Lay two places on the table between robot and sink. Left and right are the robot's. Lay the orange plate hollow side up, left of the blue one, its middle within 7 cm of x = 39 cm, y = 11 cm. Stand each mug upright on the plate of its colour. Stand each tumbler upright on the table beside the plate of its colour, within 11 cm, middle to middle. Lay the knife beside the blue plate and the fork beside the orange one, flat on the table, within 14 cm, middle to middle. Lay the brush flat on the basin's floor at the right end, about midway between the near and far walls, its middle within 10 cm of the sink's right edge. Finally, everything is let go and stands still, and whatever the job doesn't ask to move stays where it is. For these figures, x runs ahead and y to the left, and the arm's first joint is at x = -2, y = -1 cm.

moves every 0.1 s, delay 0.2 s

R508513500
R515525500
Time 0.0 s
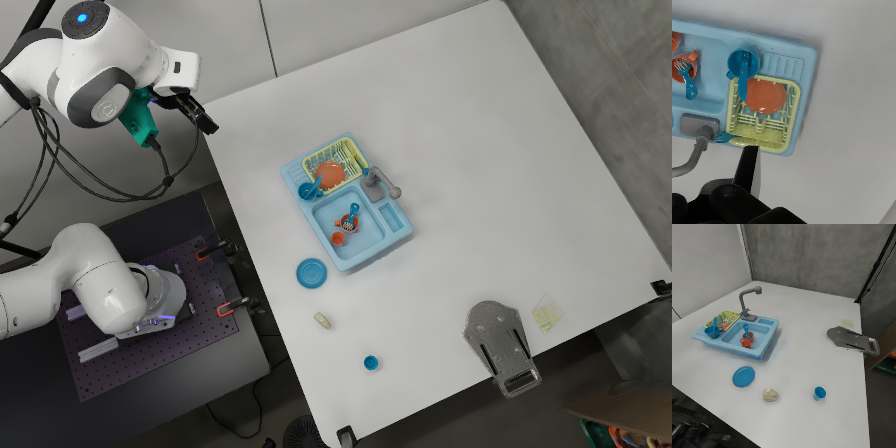C574 R429722376520598509436506576088e341667276

R529546501501499500492
R540562502502499500492
R549573500502498500487
R553578499502498500494
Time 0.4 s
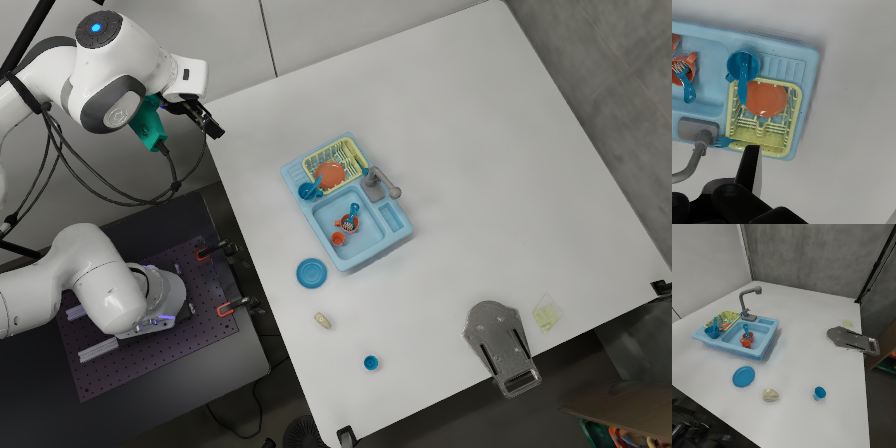C574 R431727376520598510436505577087e342667277

R553578500501498500489
R553578500501498500495
R553578501501498500490
R554578502501497500495
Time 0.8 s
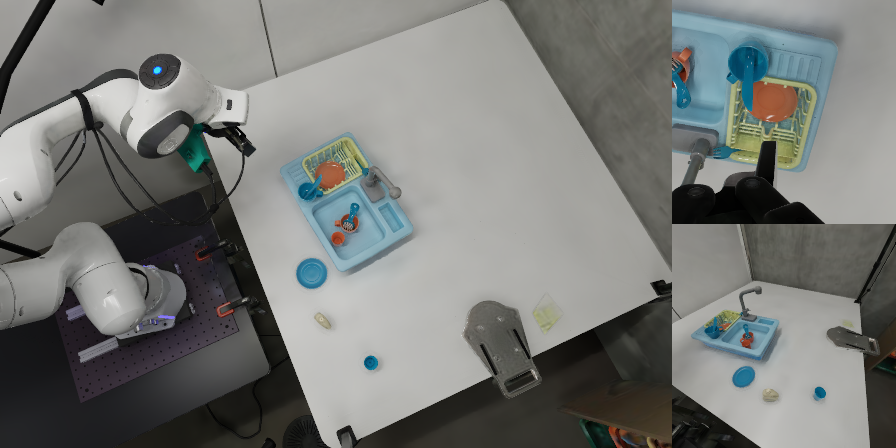C574 R444749377519597512436503577072e350662283

R555579502501497500488
R555580503501497500493
R554579504501497500489
R554578505501497500495
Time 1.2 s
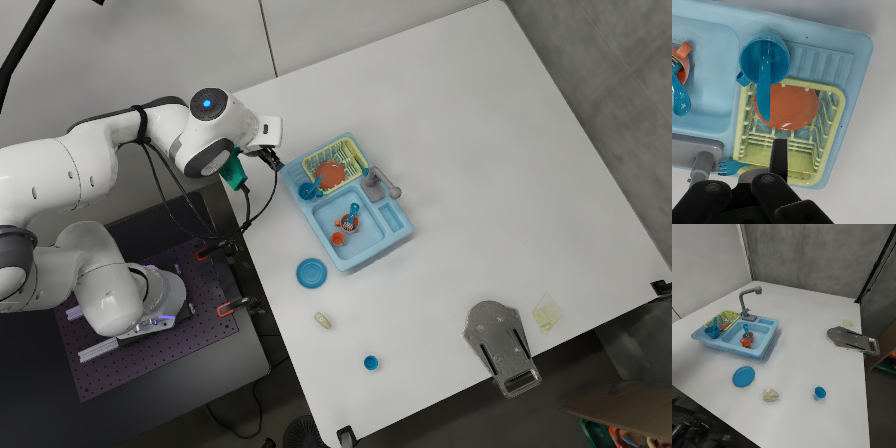C574 R458772376519597513435502576062e367658295

R551569507502497500495
R548561508
R540548508
R534537508
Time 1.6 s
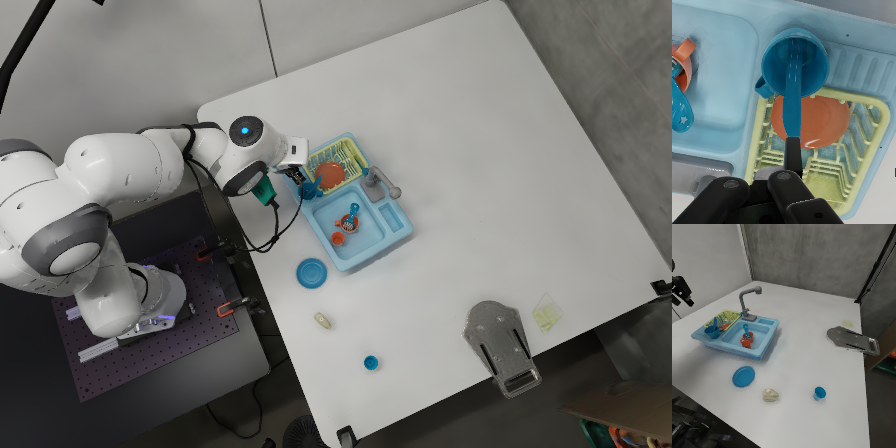C574 R470795375518597514434501575051e391660307

R527524508501499499494
R521515507501500499494
R516507506501500498495
R513502504
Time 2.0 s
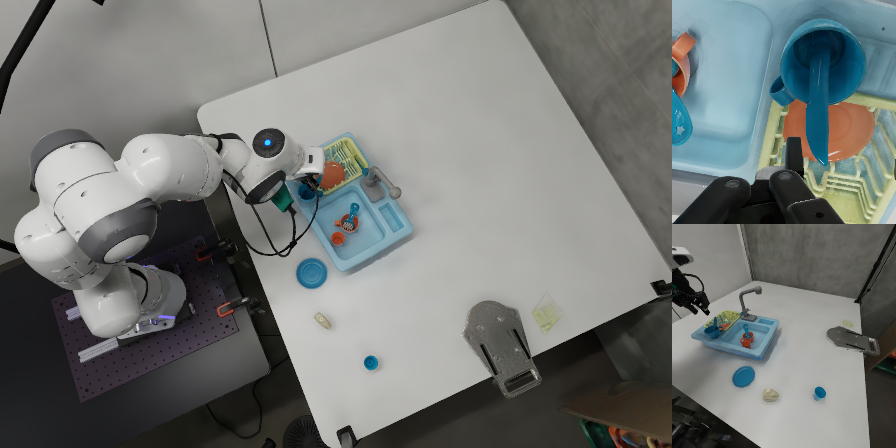C574 R478808376517597515433500574050e406666313

R511500503
R509499503
R509499503
R509499503
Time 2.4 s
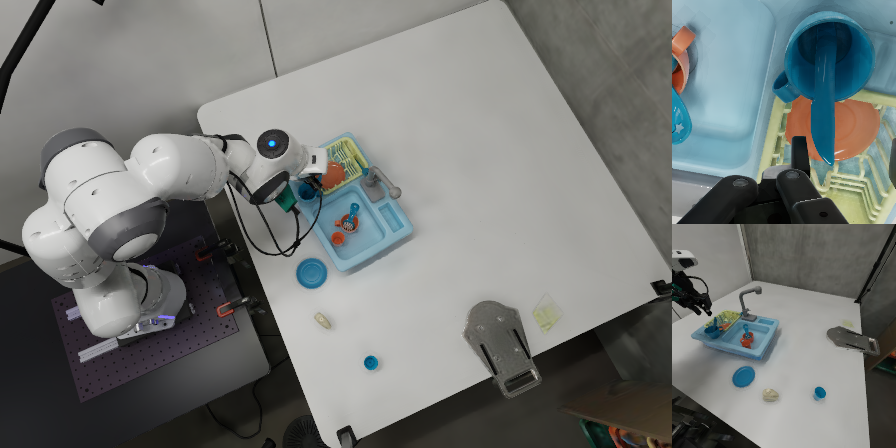C574 R480810377517597515433500574045e409667314

R507499502
R504500502
R502501502
hold
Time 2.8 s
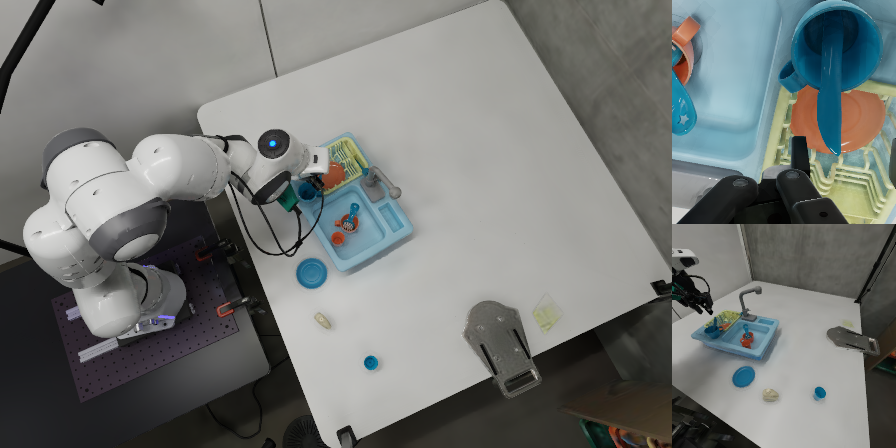C574 R482810377518597516433500574045e410667314

hold
hold
hold
hold
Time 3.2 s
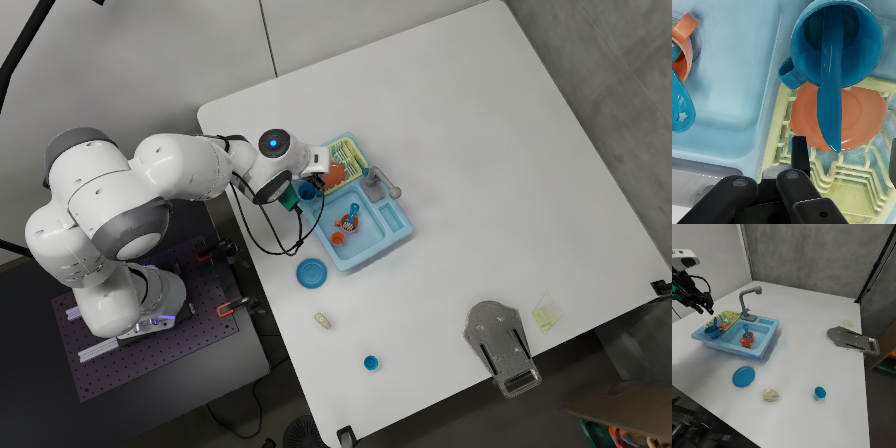C574 R482810378518597516433500574045e410668314

R502510501
R505521504500501500500
R508532506
R510539509500502501500
R510537509
R510531509
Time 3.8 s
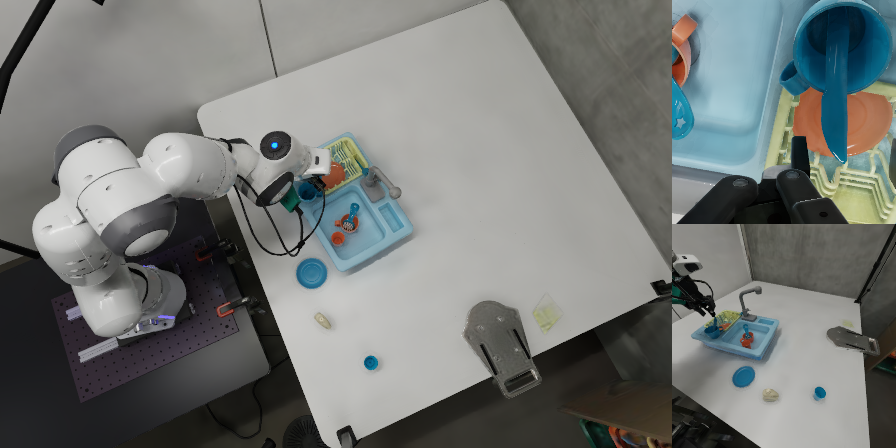C574 R483815378519597516433501575045e413670317

R508521507
R506513505
R504506503
R503502502
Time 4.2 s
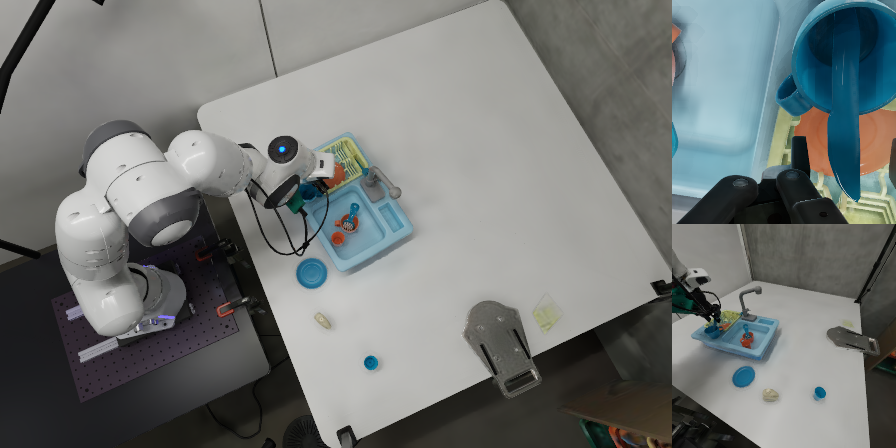C574 R485824380518597515434500575045e419676322

R502500501
hold
R500498500501501500460
R500498500501501500460
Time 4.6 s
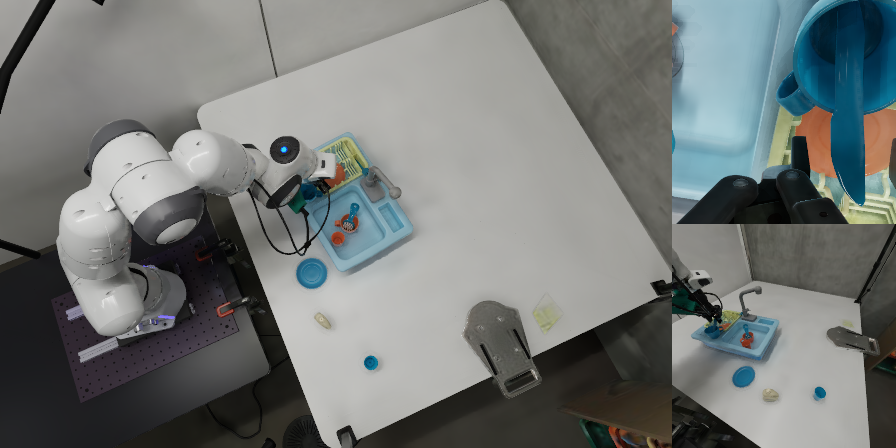C574 R486825380518597516434500575045e421677323

R500498500500500500460
R499498500500500500467
R499498499500500500477
R499498499500500500485
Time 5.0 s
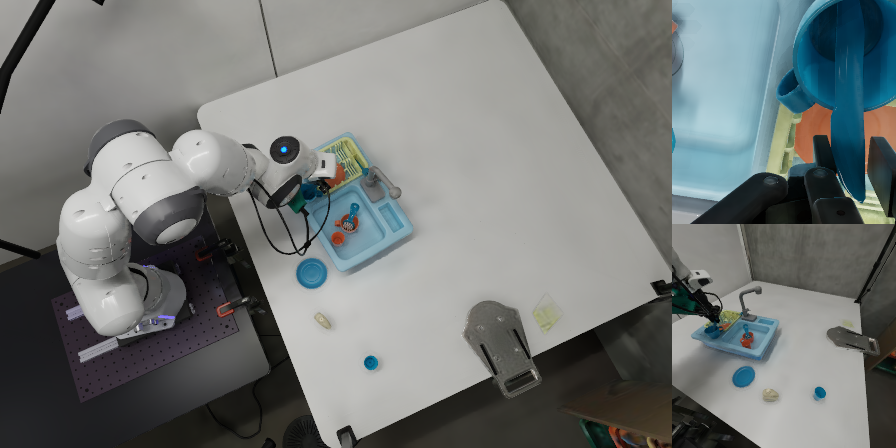C574 R486825381518597516434500576020e421677323

R499498499500500500485
R499498499500500500485
hold
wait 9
R498500499
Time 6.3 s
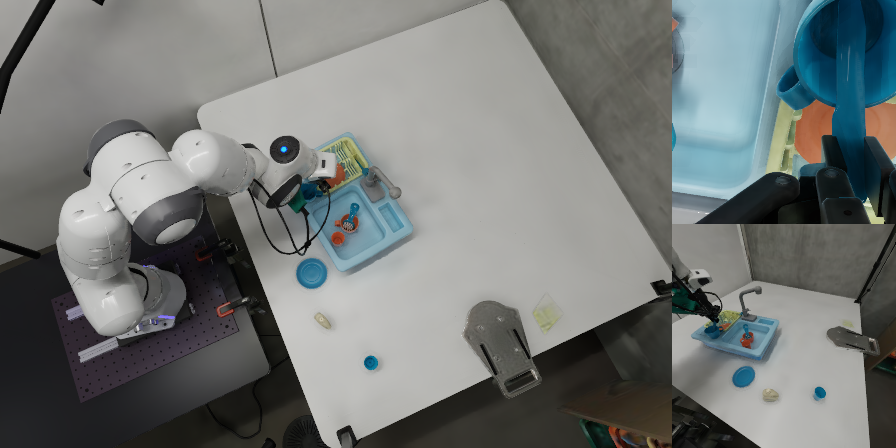C574 R486825381519597516434500576016e420677323

R498500499
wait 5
R499491499
R497481499
R497465499
R497452498
R495444492499501503490
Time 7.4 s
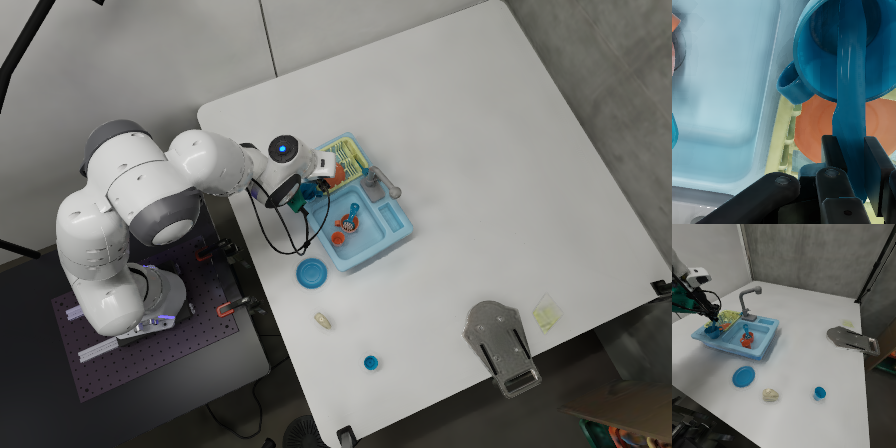C574 R486822381519597516434500575015e419675321

R493441485497502504490
R483468461496503507490
R475495441495503508490
R468519426494504510490
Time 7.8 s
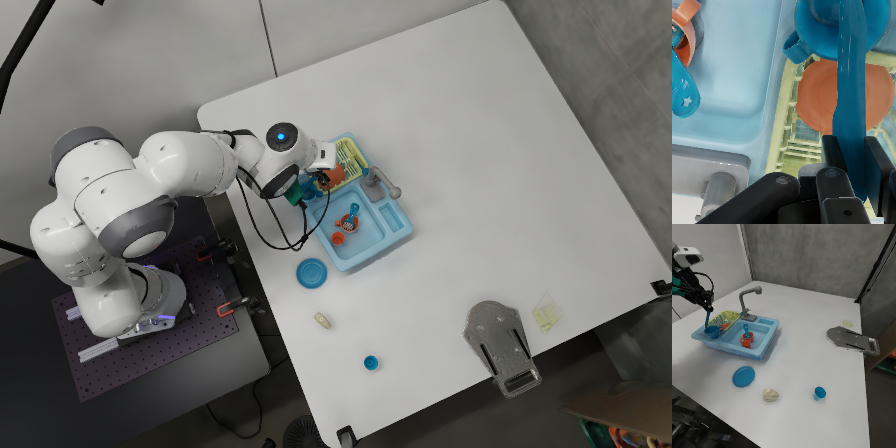C574 R486807379518597514436500577015e411668315

R465531420494504510490
R466537423494504511490
R469540426494504510490
R477553441495505510490
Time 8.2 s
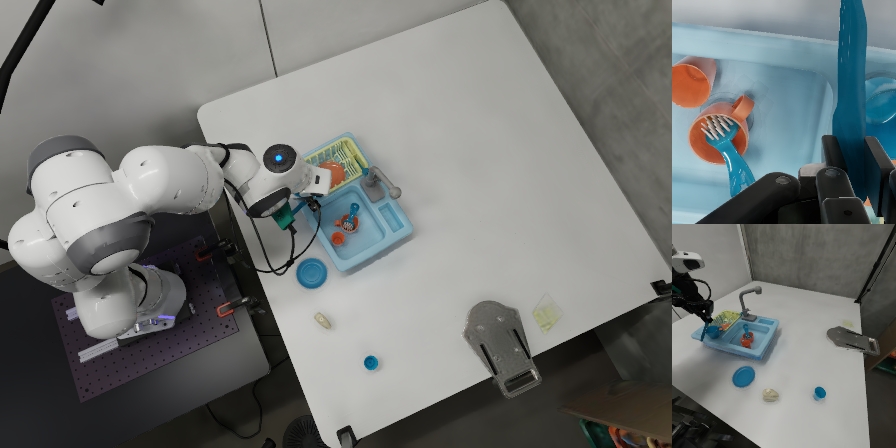C574 R477811358509599507440500580015e406664309

R484566455495505509490
R493578476495504509490
R500588490495504508490
R506584501495504507490
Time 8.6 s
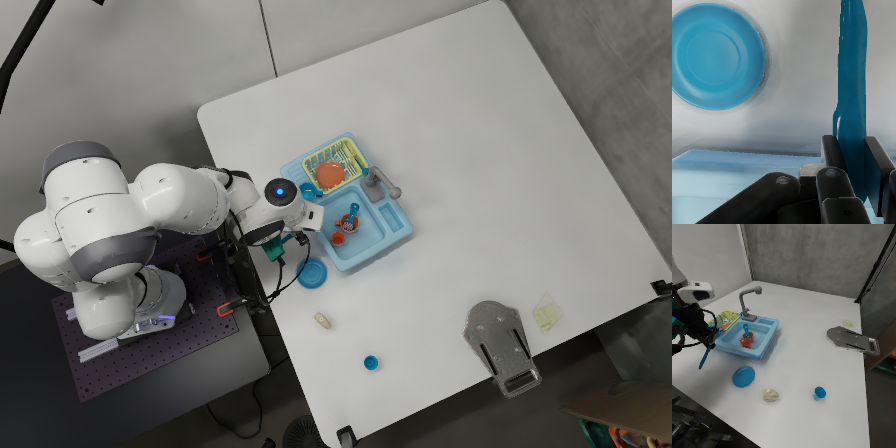C574 R468825338499600500445500584015e411667307

R511578507496503506490
R514565507497502503490
R515555506498502501490
R515543504
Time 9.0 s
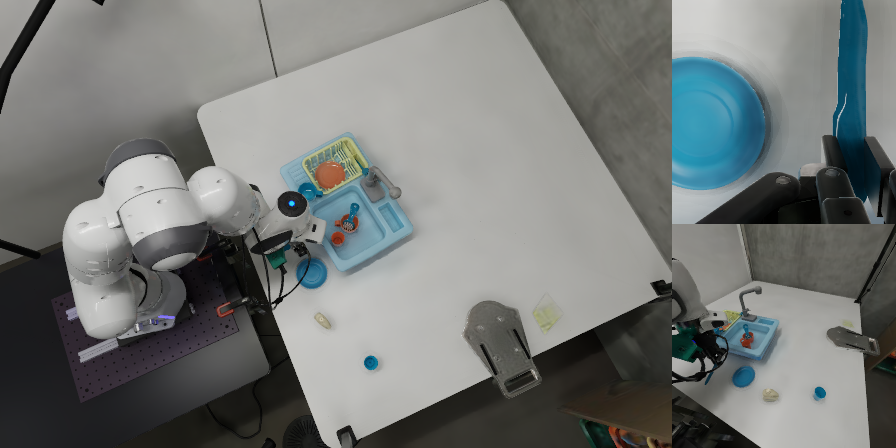C574 R465843336491599496448499585015e426677313

R513536503
R512529503
R511524503
R510521503
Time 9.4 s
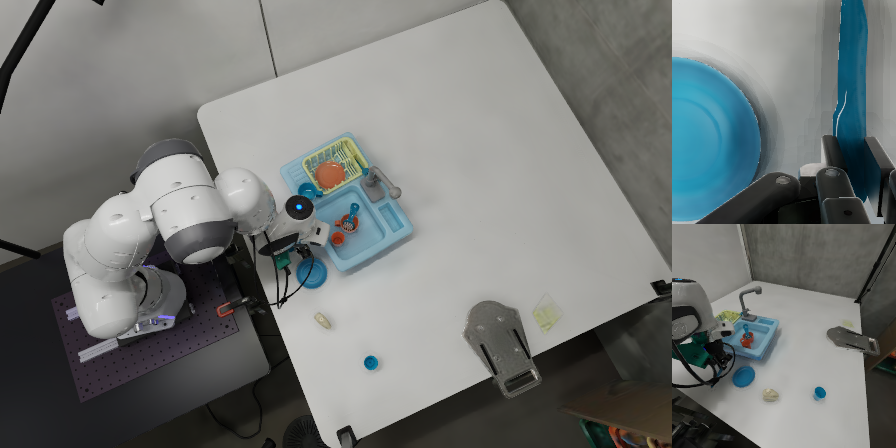C574 R466855336488599495449499586015e434687318

R510518503
R509515502
R509513502
R509513502499500499519
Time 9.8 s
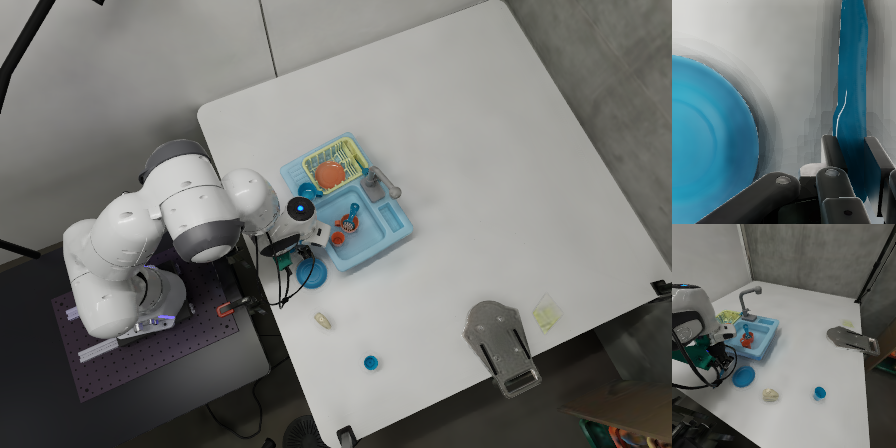C574 R467858337488599494449499586015e436690319

R509513502499500499519
R509513502499500499519
R507511501500500499511
R505508501
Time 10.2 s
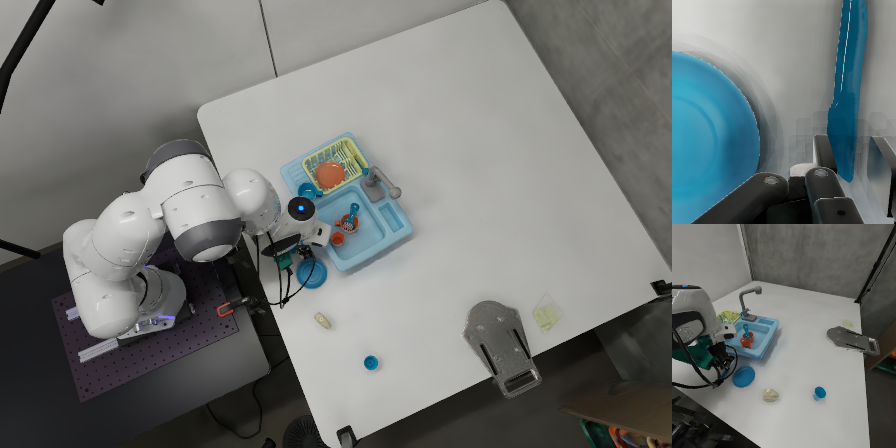C574 R467859337489599494450499586028e437691319

R502504500
hold
R500498500
R500496500
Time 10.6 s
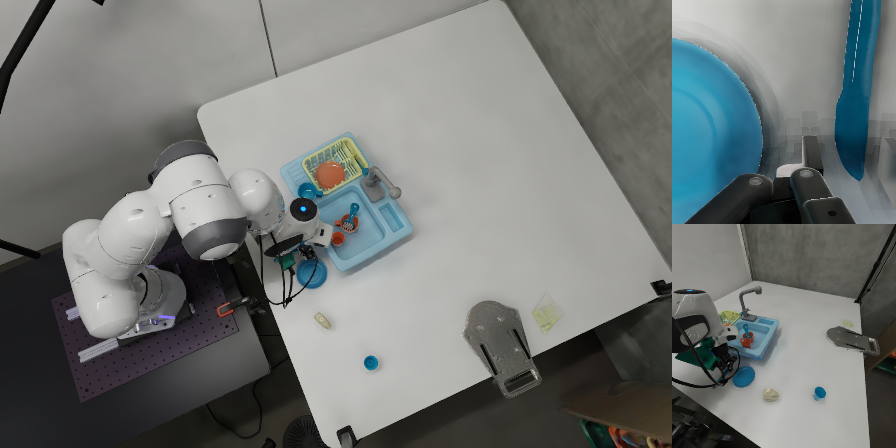C574 R469862337489599494449500586034e438694320

R499496500
R499497500
R499497500
R499497500
R499497500
R499497500
R499497499
R498497499
R497498499
R497499499
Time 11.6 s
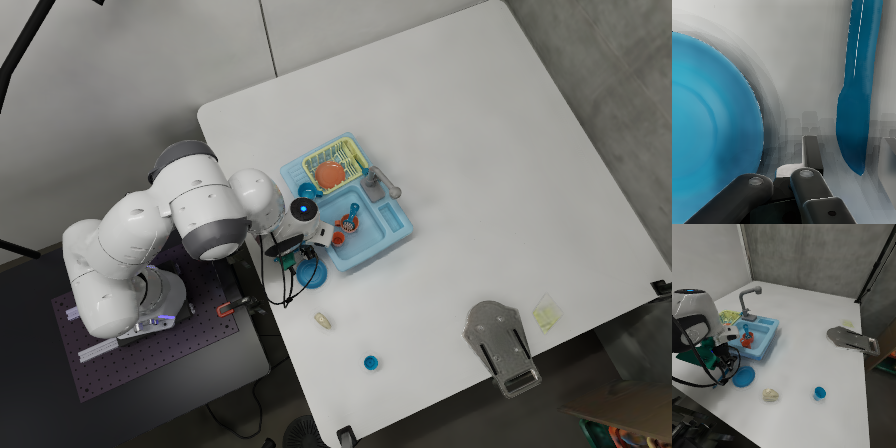C574 R470862337490599494449500586034e438694320

R497499499
R498499499
hold
hold
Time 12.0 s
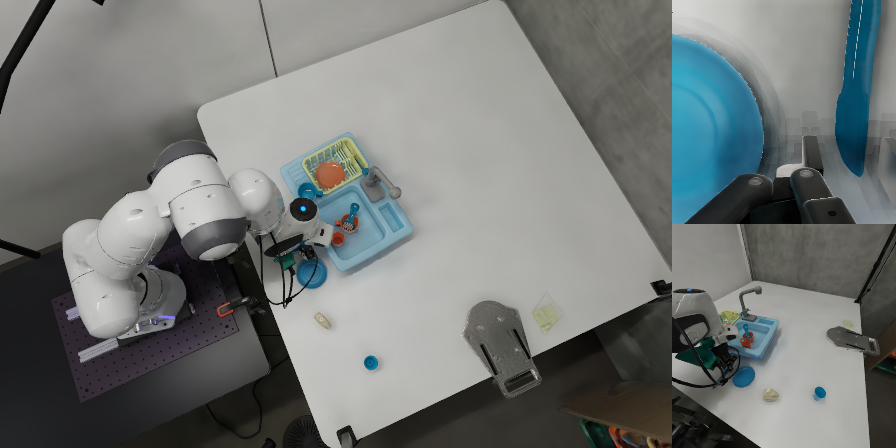C574 R469862337490599494449500586034e438693320

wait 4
R499486501
R499472501
R499447501501500499510
R498427500501501498510
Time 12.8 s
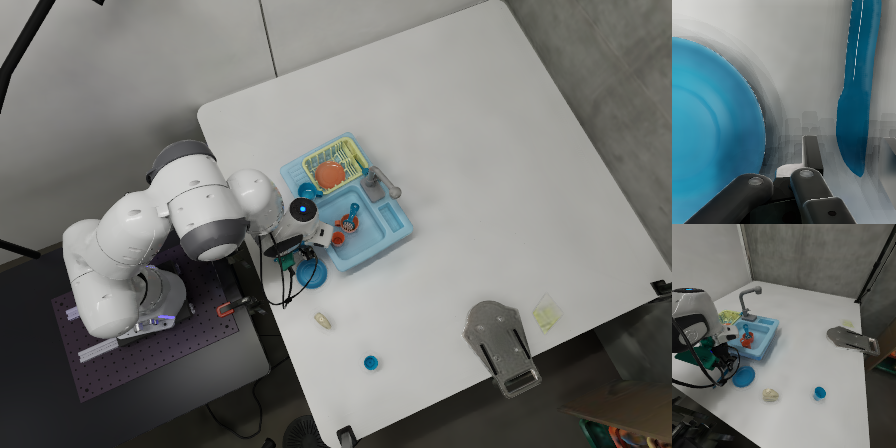C574 R469860337490599494450500586034e437691319

R499414507501501497517
R498408515501502497509
R500418536502502497517
R502431554502503497509
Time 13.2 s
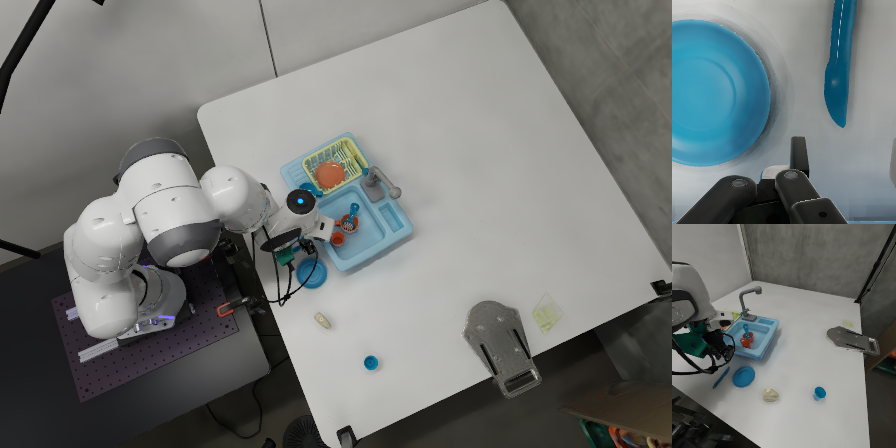C574 R471846338492600496450500587045e429681315

R505450567503503497515
R508465574502503498507
R510478571502503499508
R512485565502504500500
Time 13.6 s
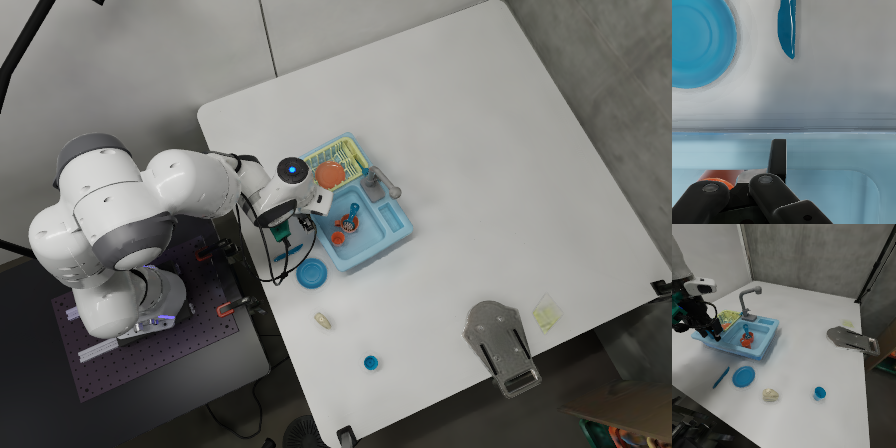C574 R473822352498600498451501587067e413668312

R511499549502503501500
R509512536502503501500
R506520524501503502507
R504522517501502502507
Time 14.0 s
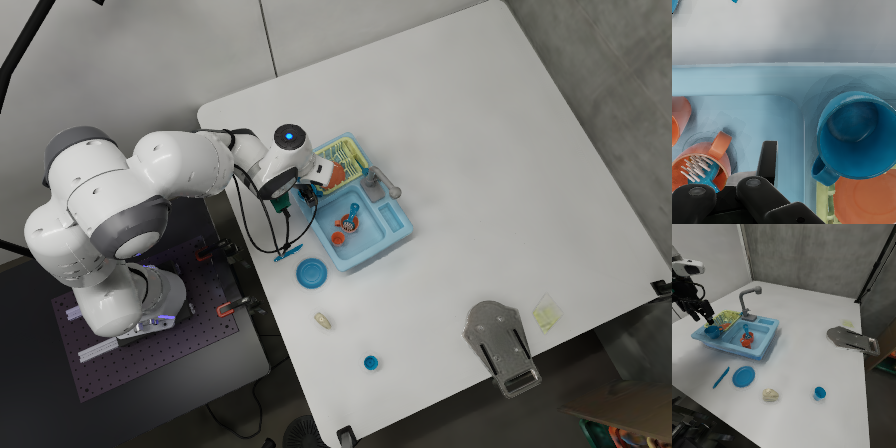C574 R476815368502600499452502588072e410668315

R505518514501502502506
R506513514
R506509513
R506507513
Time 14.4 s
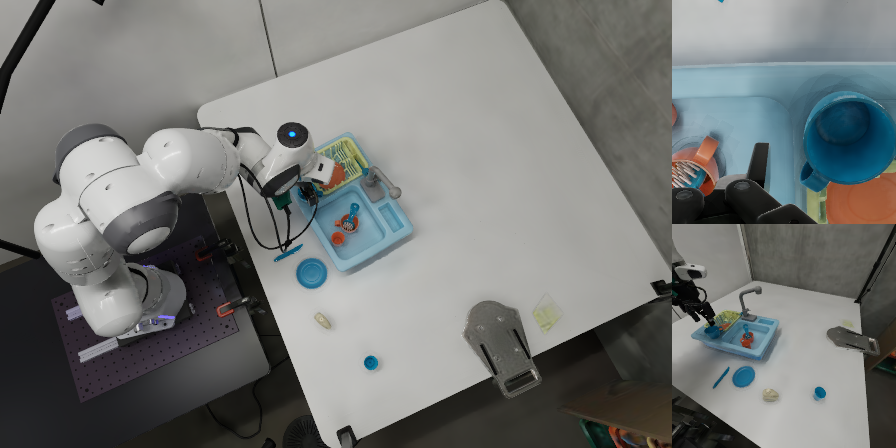C574 R475818370500600499453501588079e413670317

R505507512
R505507512
R504507511
R503506508
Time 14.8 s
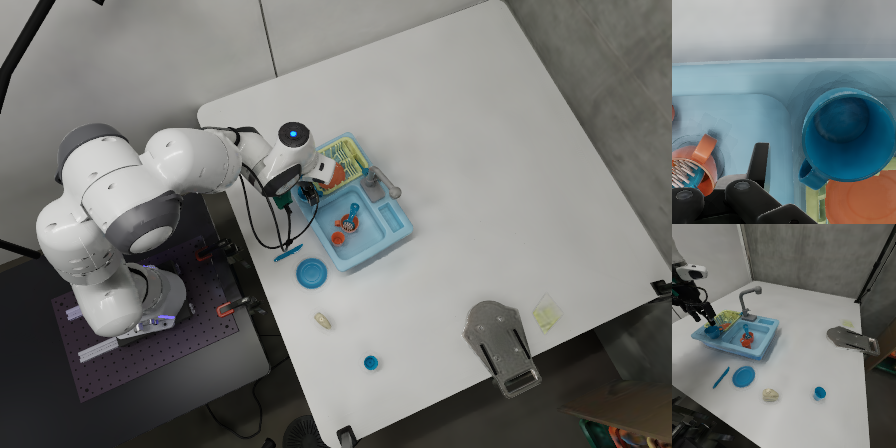C574 R476819371500600499453501588079e413671318

R503504505
R502502501
hold
R500498499
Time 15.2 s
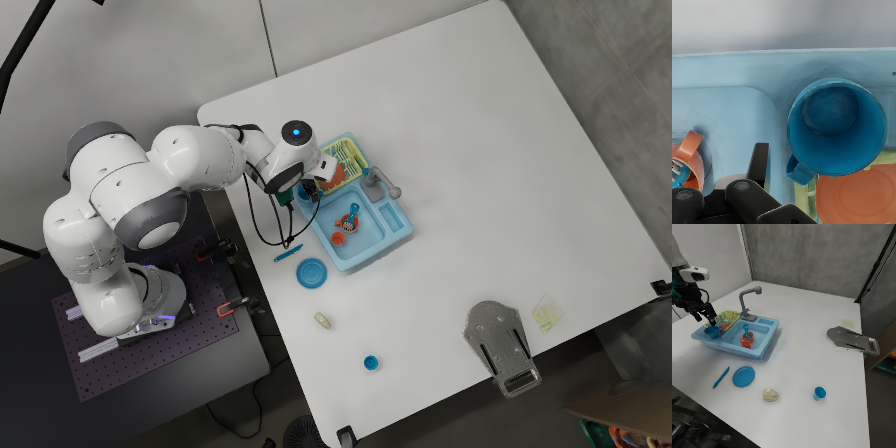C574 R477820373499600500454500589079e415672319

R499498499
R499498499
R499498499
R499498499
R499498499
R499498499
R499498499
R499509499500498500500
R499519499500497500500
R499530499500496500500
R499539499500496500500
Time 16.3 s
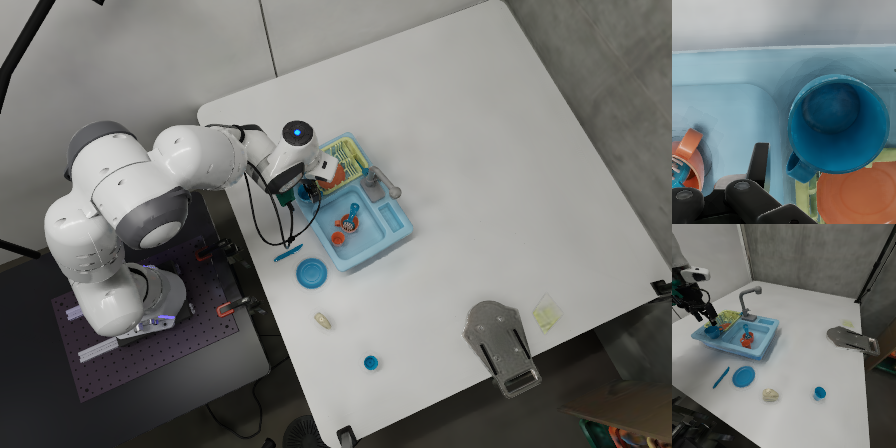C574 R477821373500600500454500589079e416673320

R499539499499496500500
R501534499499496500500
R503525500499496499500
R505517501499497499500
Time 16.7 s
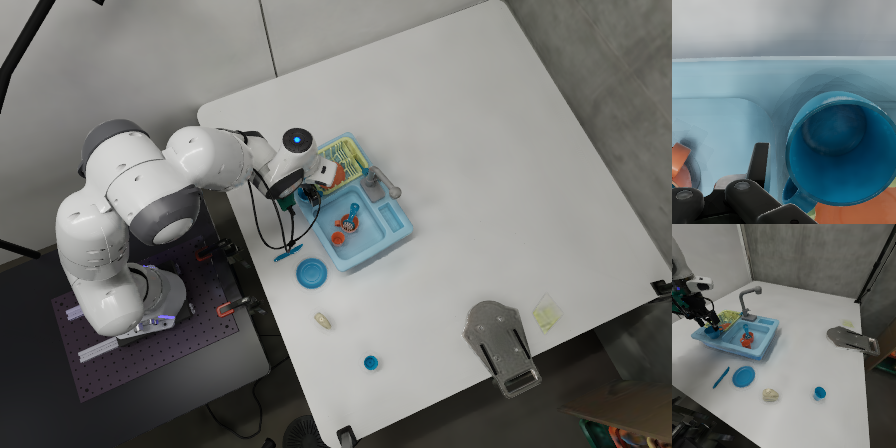C574 R476828373499600501452499588079e419676322

R505511501499497499500
R505508501
R505507501
R504506501
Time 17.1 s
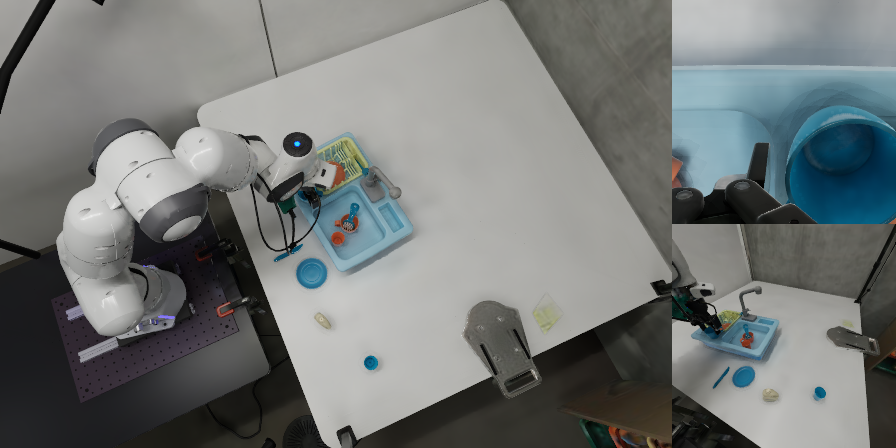C574 R476833373499600501451499587079e422678324

R503506500499498499460
R502505499499498499460
R502504499499499500460
R502504499499499500460
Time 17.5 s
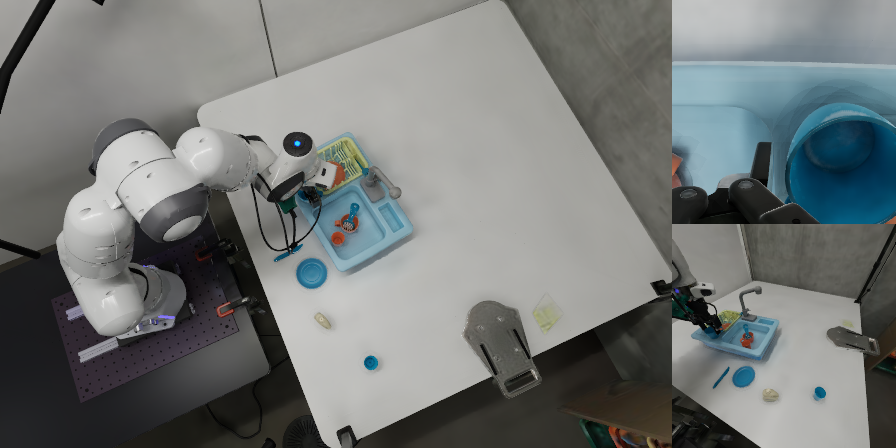C574 R476833373500600501450499587077e422679324

R501504499499499500460
R501504499499499500460
R501504499499499500460
R501504499
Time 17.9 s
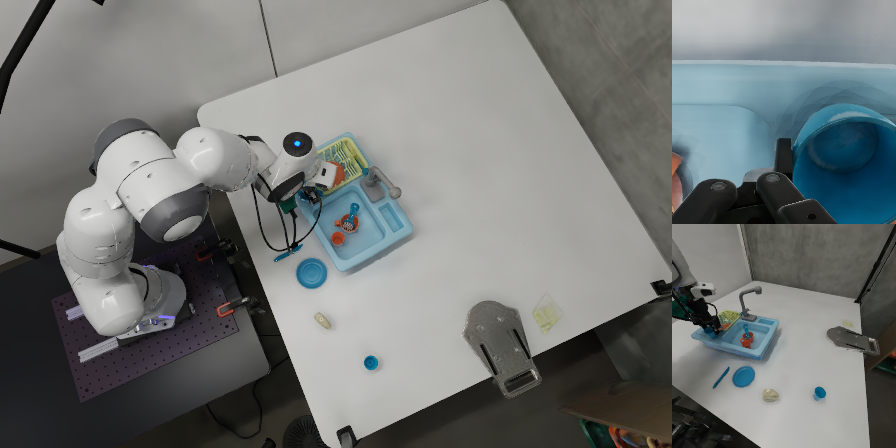C574 R476833373500600501450499586059e422679324

R501504499
R501504499
R501504499
R501504499
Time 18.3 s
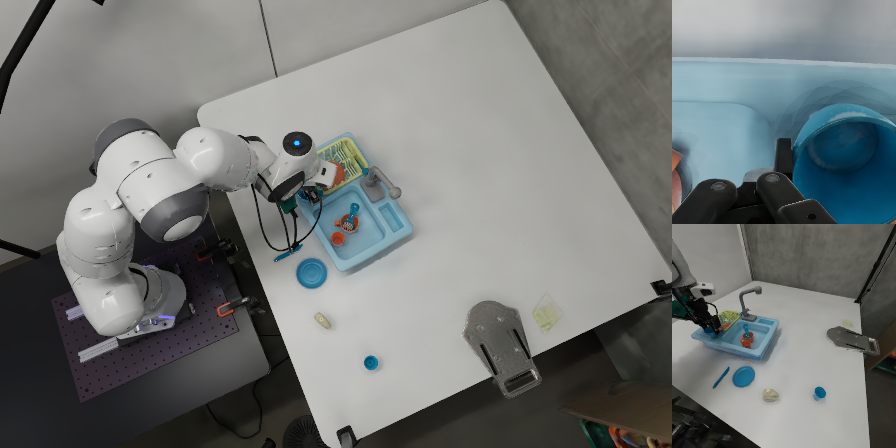C574 R476833373500600500448500586059e422679324

R500504499
R500504499
R500504499
R498493498
R497483498
R498478477
R499474457
R499472430
R497471411
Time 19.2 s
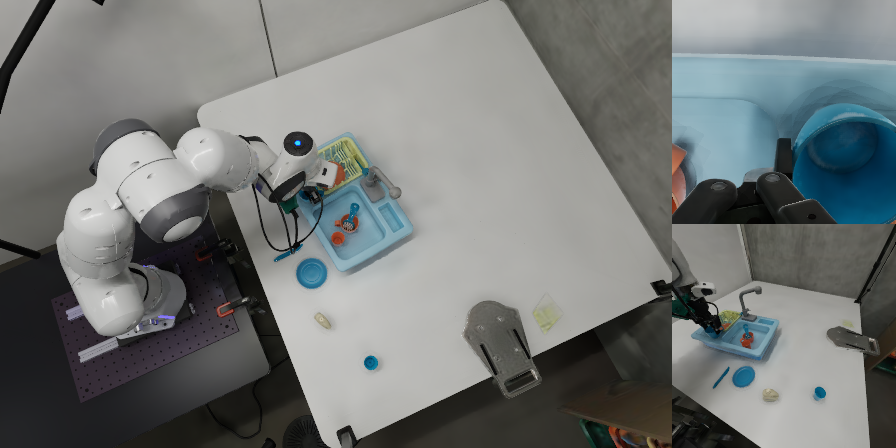C574 R478832372500600500449500586059e422678323

R494471402
R492471401
R491478405
R490487409
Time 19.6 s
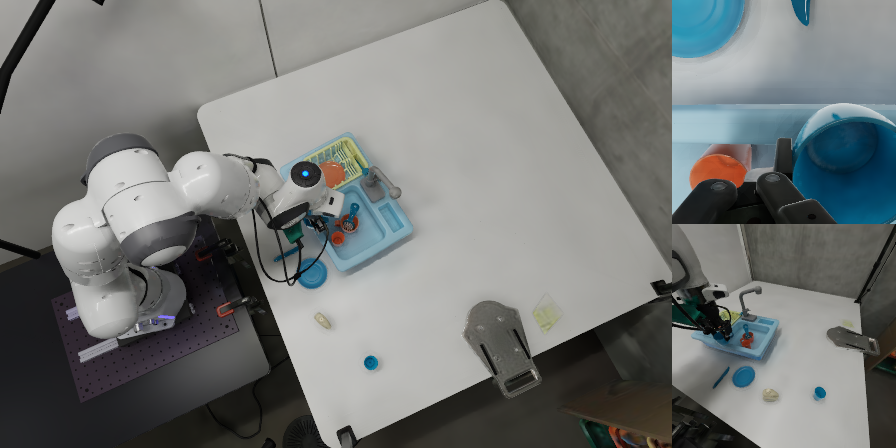C574 R481829347499600498449501586059e421673313

R489515431503500498490
R489541452503500498490
R490555478
R492563494
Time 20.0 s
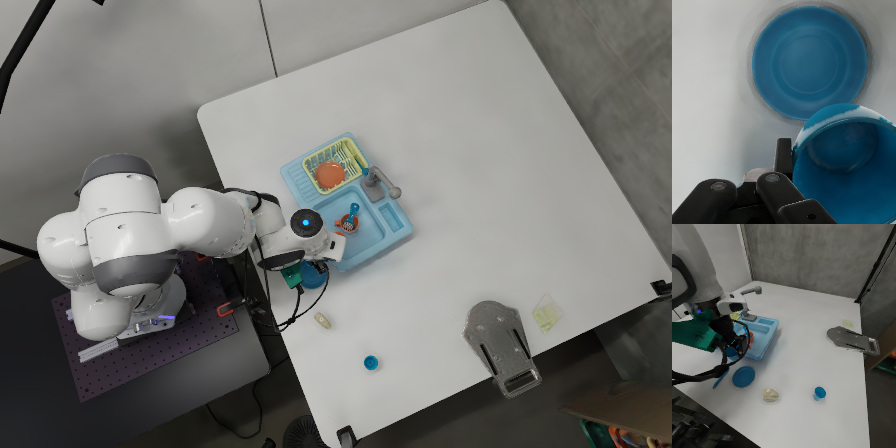C574 R481829320499600498450501586059e420671303

R496556502
R502547504
R506534503
R508524502
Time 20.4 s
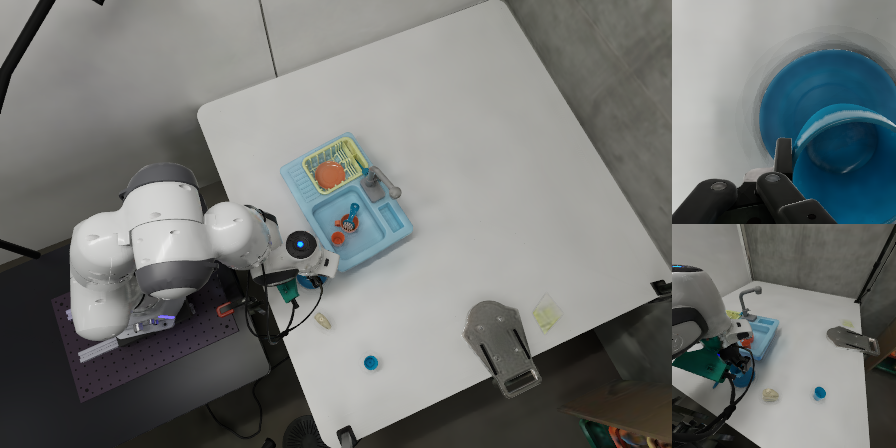C574 R477846316499600500450499587059e432681303

R507515502
R506510501
R505506502
R505503501
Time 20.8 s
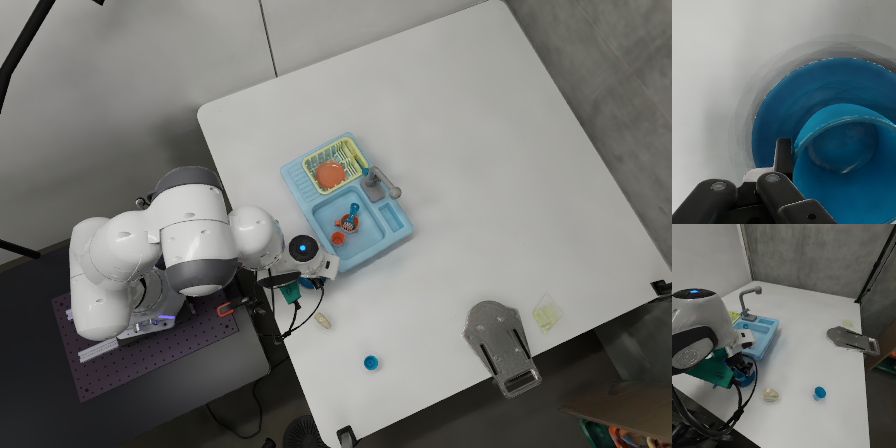C574 R478856316498600500450499586059e439689305

R504500501
R504499501
R503499501
R503499501
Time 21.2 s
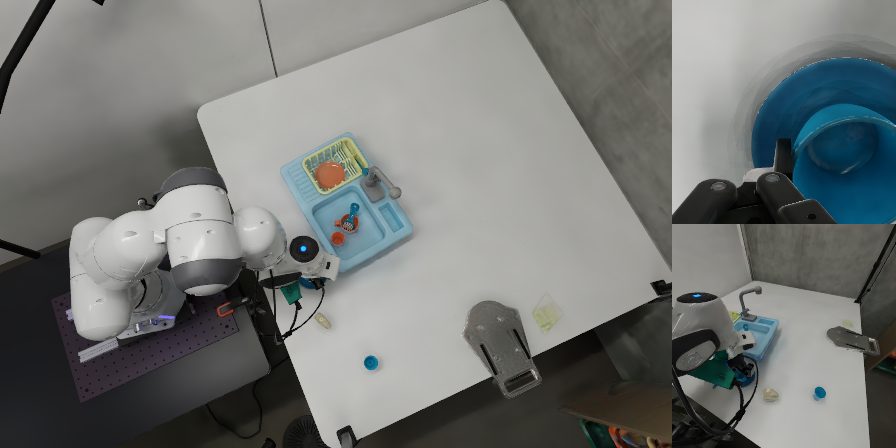C574 R478857316499600500450499586059e440690306

R503499501500499498518
R503499501500499498518
R502499501500499499518
R501499501500500499512
R501498500
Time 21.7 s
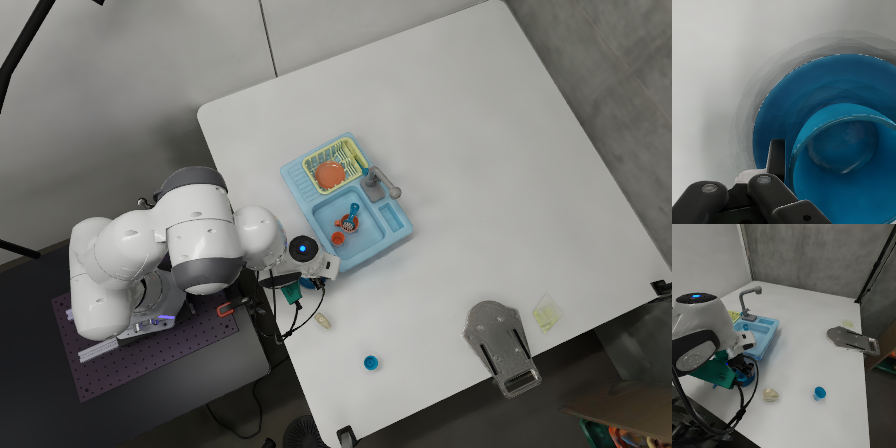C574 R479858316500600500449500586069e440691306

R501497500
R500497500
R500497500
R499497500
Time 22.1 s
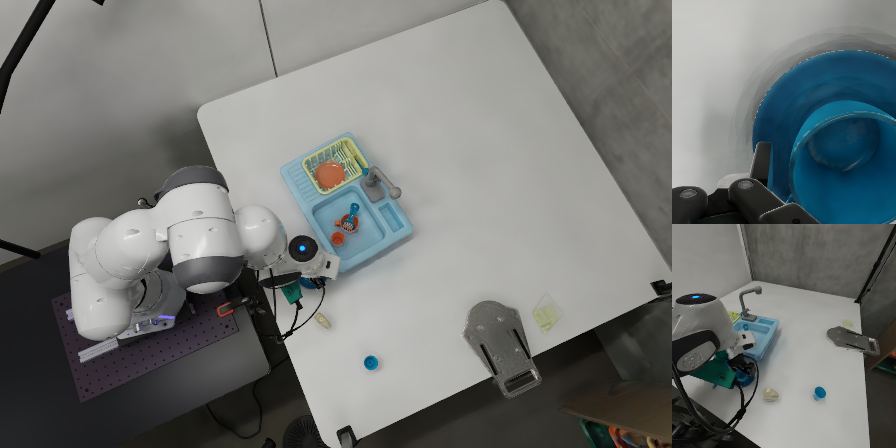C574 R479858316500600500449500586077e441691307

R499497500
R499497500
R499497500
R499497500
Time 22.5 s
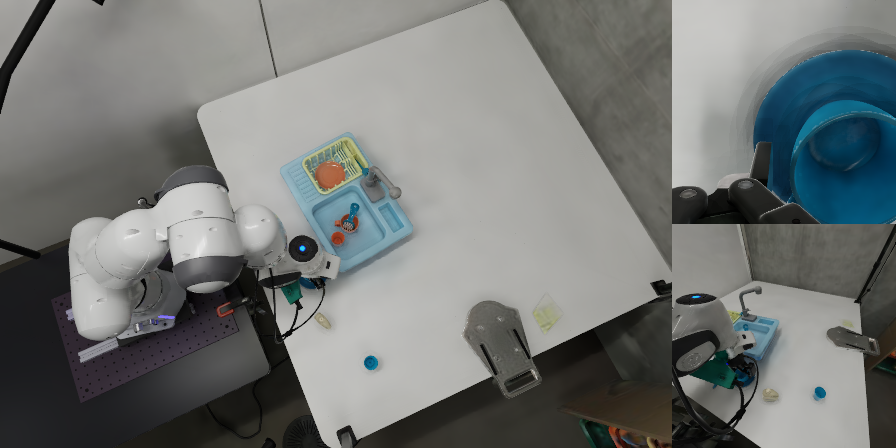C574 R479858316500600500449500586077e441691307

R499497500
R499498500
R498498500
R497499500
R497499500
R497499500
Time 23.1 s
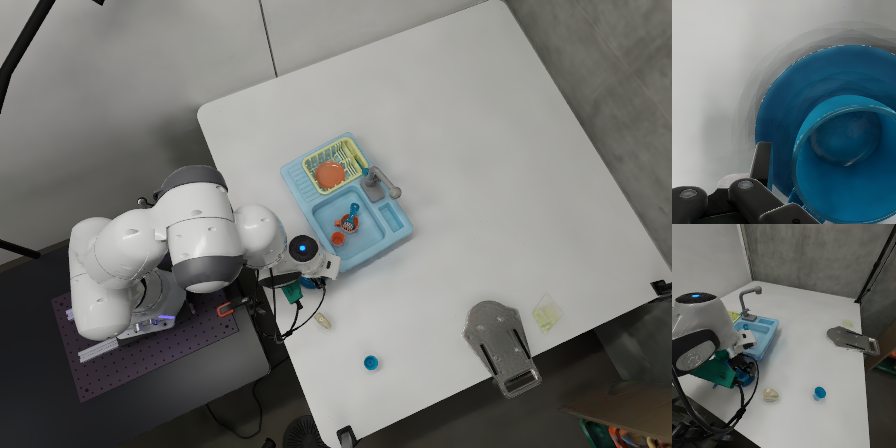C574 R480857316501600500449500586077e440691307

hold
hold
hold
hold
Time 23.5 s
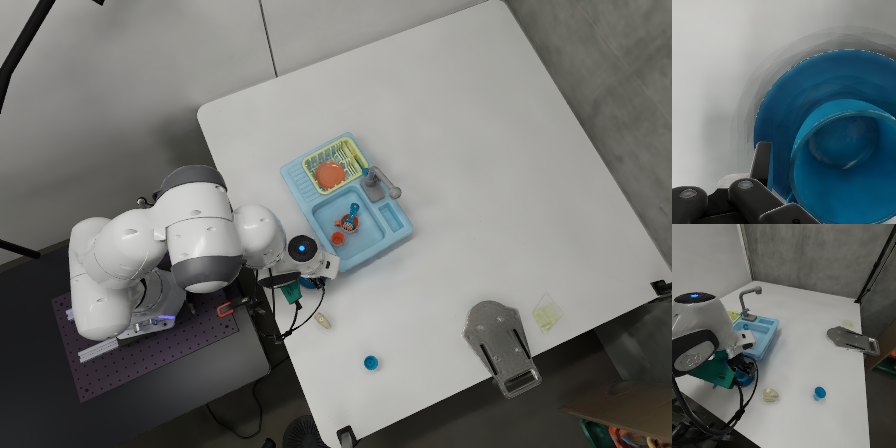C574 R479857316501600500449500586077e440690307

hold
R500486500
R500472500
R501447498
R501427496
R514436475
